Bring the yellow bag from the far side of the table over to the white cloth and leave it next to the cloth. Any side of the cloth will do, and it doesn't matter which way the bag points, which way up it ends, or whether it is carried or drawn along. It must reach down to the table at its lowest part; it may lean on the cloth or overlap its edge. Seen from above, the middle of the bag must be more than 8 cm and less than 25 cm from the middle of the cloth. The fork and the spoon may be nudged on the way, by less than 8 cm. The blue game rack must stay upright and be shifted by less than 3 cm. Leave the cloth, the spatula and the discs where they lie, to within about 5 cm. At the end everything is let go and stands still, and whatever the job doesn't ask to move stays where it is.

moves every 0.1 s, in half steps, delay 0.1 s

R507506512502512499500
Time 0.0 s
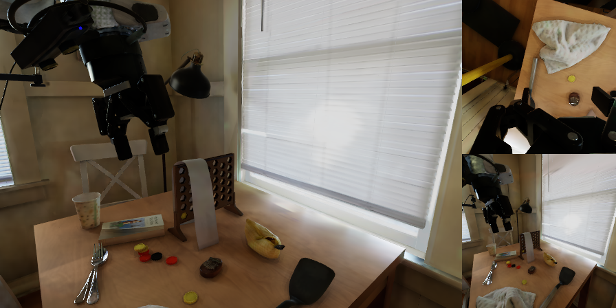C514 R464527342523597492420524554088e349444285

R513512525503524501500
R527524550507542502500
R540534575509554501500
R559546602509564501500
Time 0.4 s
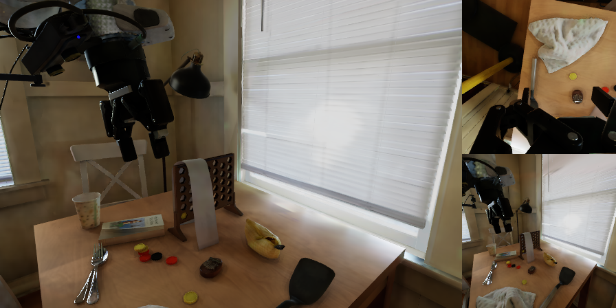C514 R465529345522597491427522564088e352442288

R572558619508568504500
R582566630508570504500
R589570636508570505500
R591572637508572505500
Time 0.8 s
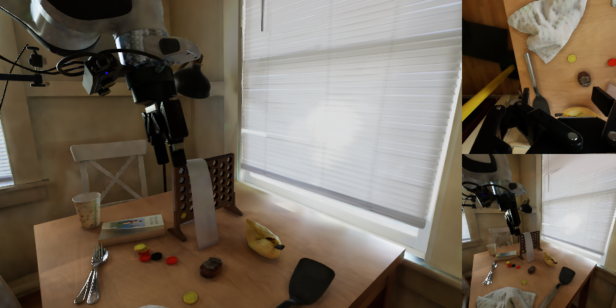C514 R472536361519598489451519585088e366438301

R592570639510572505500
R592570639510572505500
R590568639510572505500
R588568640510572505500
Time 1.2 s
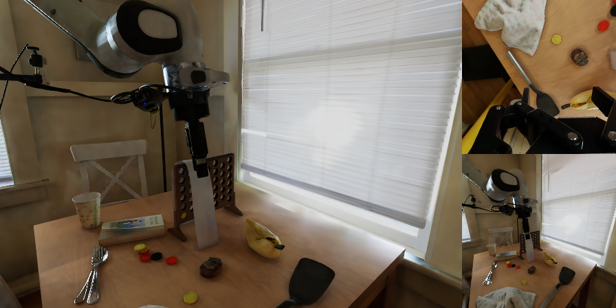C514 R483546380514598488482514597088e386438317

R587570643510572505500
R582570642510572505500
R579570644508570505500
R574570641509570507500
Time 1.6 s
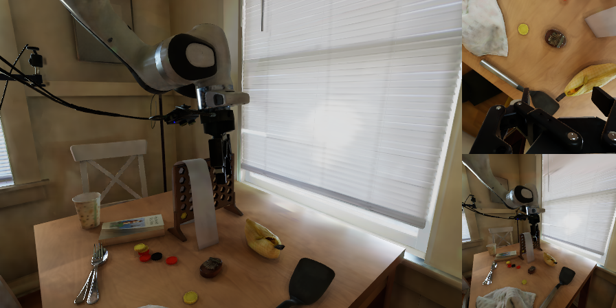C514 R494555399510599491517508598088e404446331

R573572639507572508500
R572578636507572508500
R574584630507572508500
R572596625507570506500
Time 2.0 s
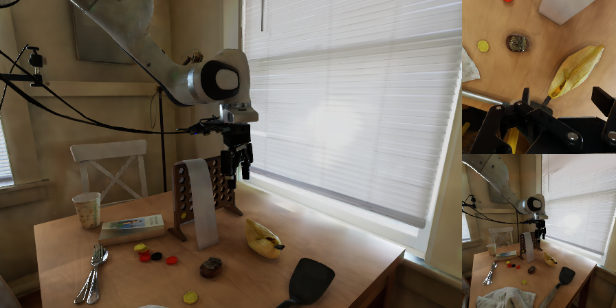C514 R504566419506600494549502587088e418459344

R570604619507570506500
R559604602507570506500
R550598588507570506500
R537580565504562505500
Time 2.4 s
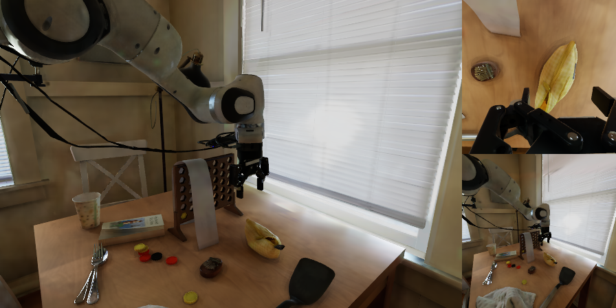C514 R512580434502600498576500565088e427478356

R530564551504552505500
R520542535501534504500
R513528525501520504500
R506514515499510503500
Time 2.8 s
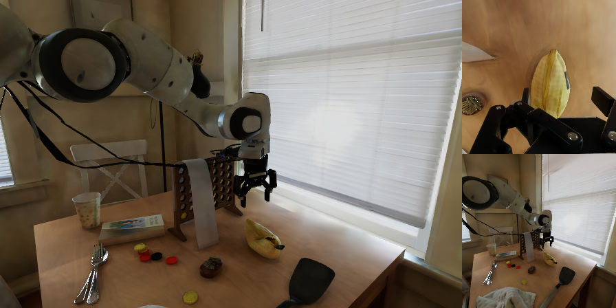C514 R516590441501600501589499546088e431491361

R501506508499506503500
R497500503497504503500
R496498500497504503500
R495498498498504505500
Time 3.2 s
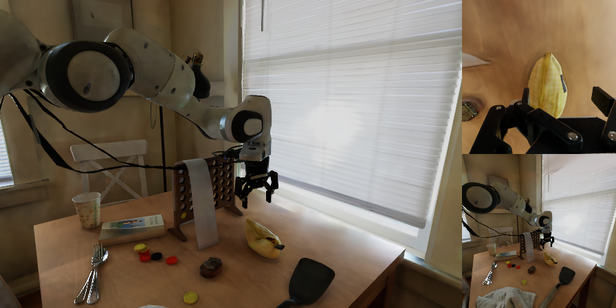C514 R518592443502600501589498545088e432495362

R495500498498504505500
R495502498
R497502499
R498502501
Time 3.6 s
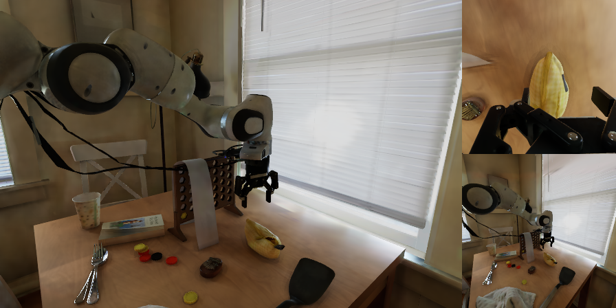C514 R517591443500600500590500544088e432496362

hold
hold
hold
hold
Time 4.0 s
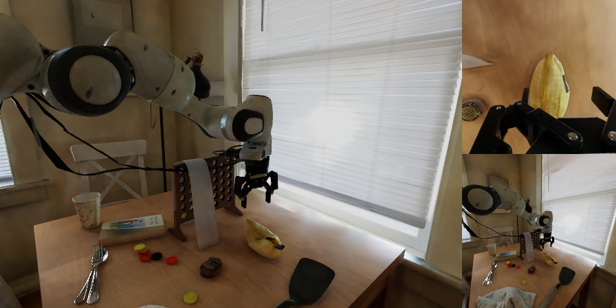C514 R517592443500600500590500543088e432497362

hold
R500510489
R503520480
R503544469
R503564463
R504586471
R503600480
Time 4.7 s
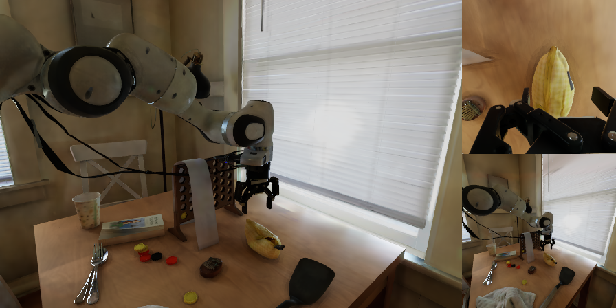C514 R517597439499600498591502542088e432498362

R502594489
R503584497506496498500
R504564500505496496500
R508548504505496496500
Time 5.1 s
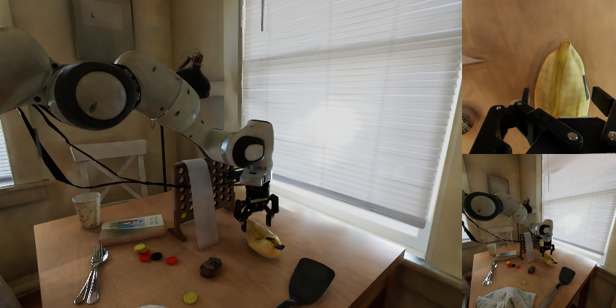C514 R517611436498600498591502541088e433503363

R508530505505496496500
R508522505506496498500
R506520504504496499500
R506520504504496499500
